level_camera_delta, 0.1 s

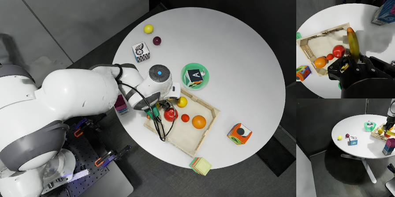R 44 945 274, 3 100 -1, -65 3 76, 32. Camera 1063, -1 95 30, 100 1 0

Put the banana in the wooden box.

R516483476501519503468
